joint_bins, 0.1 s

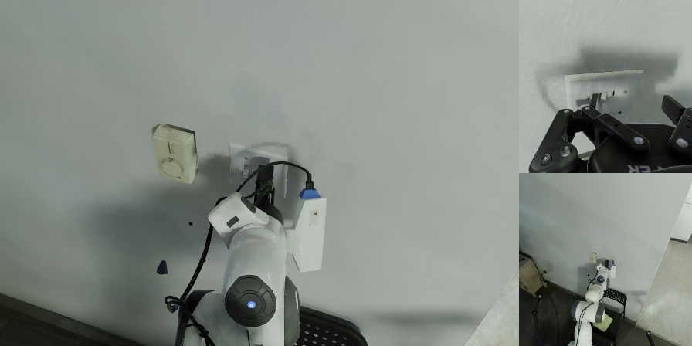R joints 8 16 0 -113 -10 195 -82, 785 143 461, 90 16 -41, -40 -8 -91, 89. Camera 150 -11 1226, 65 17 -74, 27 -96 1

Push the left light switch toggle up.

128 129 128 128 128 130 128 255
